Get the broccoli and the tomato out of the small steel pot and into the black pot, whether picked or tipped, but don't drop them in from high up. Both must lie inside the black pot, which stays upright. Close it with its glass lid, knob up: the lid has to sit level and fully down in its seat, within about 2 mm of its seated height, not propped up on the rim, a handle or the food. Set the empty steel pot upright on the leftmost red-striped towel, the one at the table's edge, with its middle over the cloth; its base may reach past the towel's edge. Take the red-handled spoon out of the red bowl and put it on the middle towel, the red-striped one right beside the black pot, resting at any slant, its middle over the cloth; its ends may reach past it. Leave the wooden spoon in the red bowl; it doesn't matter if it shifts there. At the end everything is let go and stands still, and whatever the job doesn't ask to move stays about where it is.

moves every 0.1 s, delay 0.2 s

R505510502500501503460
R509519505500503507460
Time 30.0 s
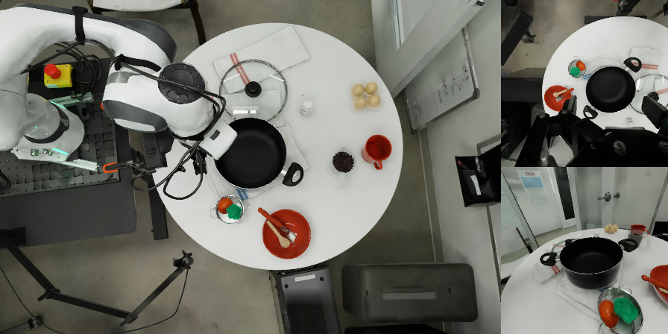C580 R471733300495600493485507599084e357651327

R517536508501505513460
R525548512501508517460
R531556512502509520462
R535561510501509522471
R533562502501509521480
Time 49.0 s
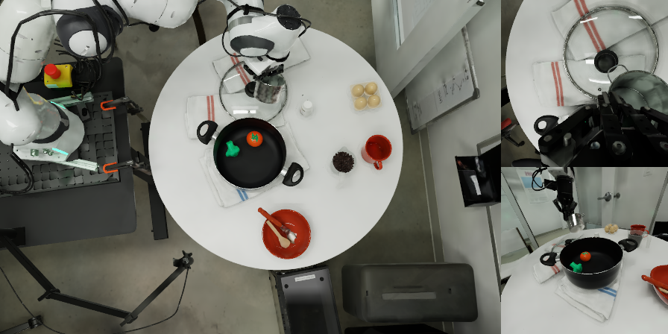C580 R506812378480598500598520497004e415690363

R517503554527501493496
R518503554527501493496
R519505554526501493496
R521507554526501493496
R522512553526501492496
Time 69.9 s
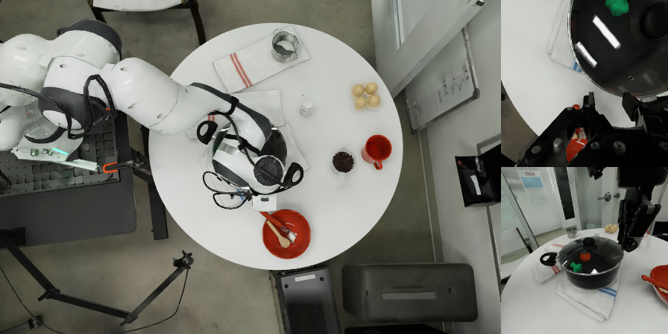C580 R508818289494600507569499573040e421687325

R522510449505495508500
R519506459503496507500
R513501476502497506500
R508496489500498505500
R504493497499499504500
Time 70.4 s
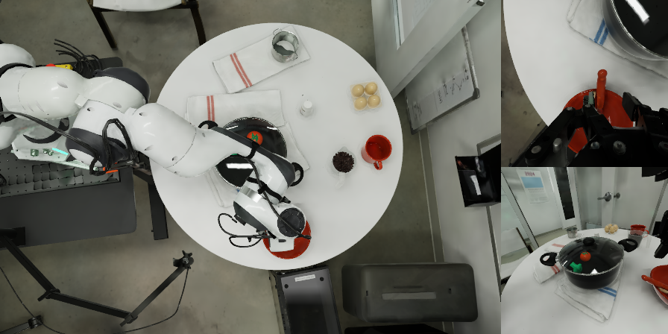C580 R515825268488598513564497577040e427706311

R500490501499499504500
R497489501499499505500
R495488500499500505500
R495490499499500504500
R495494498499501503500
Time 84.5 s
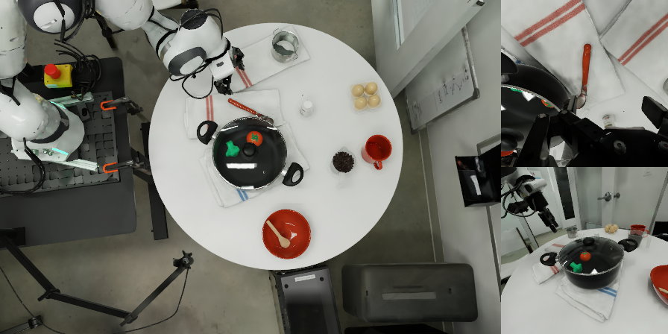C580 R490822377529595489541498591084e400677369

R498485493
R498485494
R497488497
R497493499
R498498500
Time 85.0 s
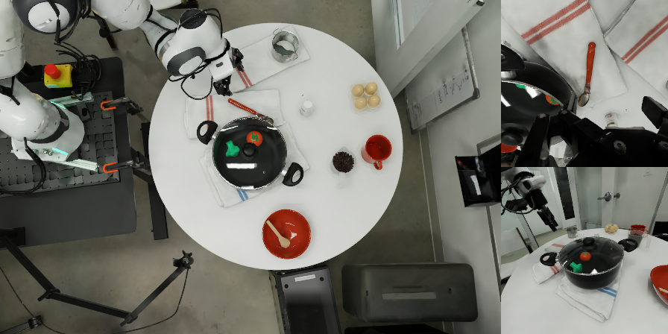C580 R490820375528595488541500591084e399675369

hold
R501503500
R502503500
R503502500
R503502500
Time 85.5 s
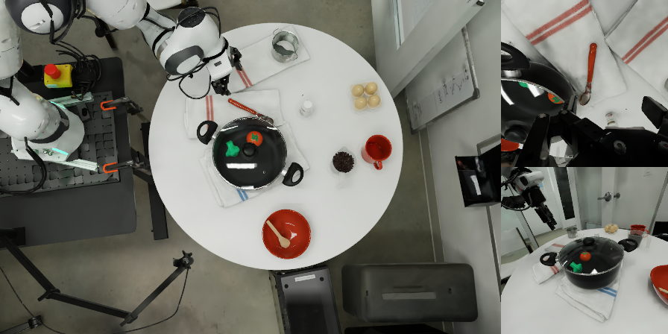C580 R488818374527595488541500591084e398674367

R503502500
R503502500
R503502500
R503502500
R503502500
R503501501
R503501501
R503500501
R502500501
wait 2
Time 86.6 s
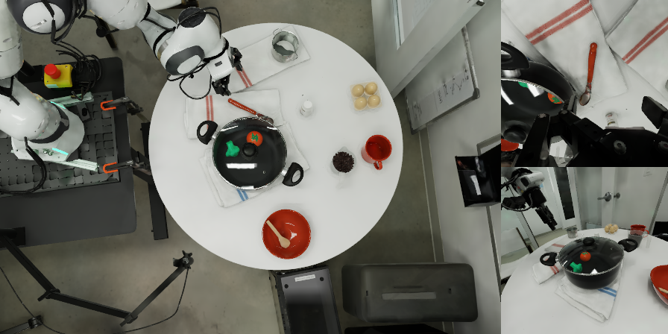C580 R489818374527595488541500591084e398674368

hold
hold
hold
hold
hold
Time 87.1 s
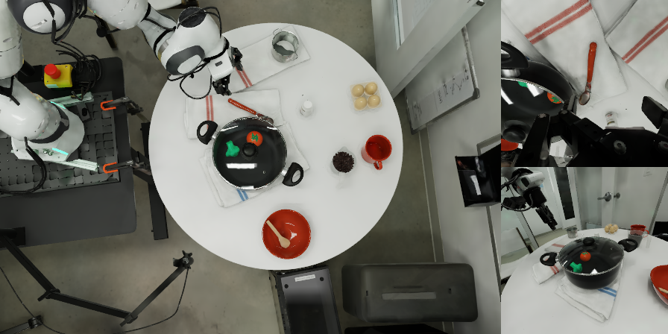C580 R489818375528595488541500591084e398674368

hold
hold
hold
hold
hold
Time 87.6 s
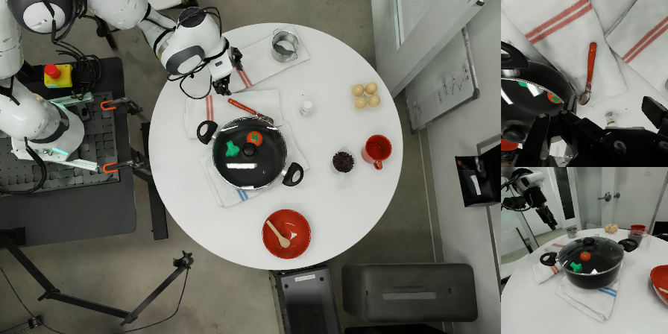C580 R489818375528595488541500591084e398674368

hold
hold
hold
hold
hold
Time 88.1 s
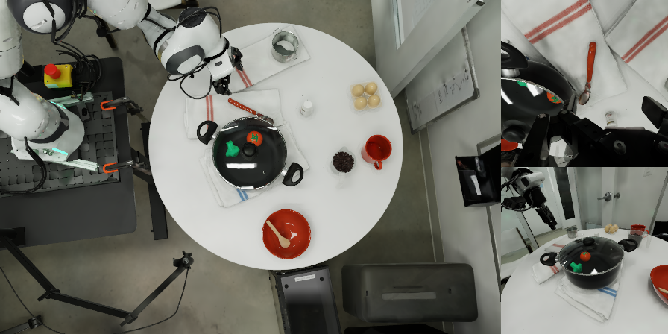C580 R489818375528595488541500591084e398674368

done
